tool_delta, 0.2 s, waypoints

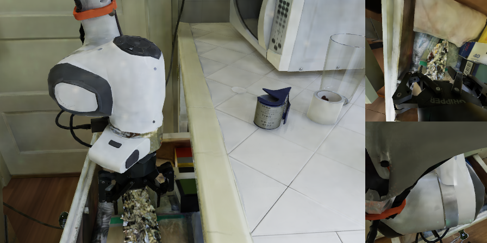R -95 477 401, -9 100 -2, 95 9 29, 82. Camera 319, 0 55 83, 100 0 0

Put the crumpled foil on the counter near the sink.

R497502510498500499500
